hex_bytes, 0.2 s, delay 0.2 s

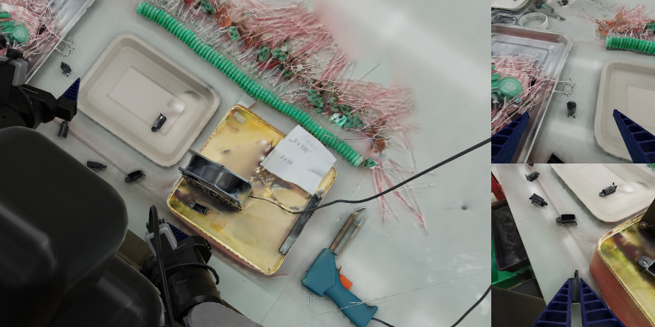R -147 1163 85, -36 63 69, 89 1 46, 12. L -361 1123 371, 29 55 79, 94 0 -34, 103. Camera 1197, 0 98 17, 100 0 0

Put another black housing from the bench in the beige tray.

7FC7FE802800800800EDF800800800800800800000
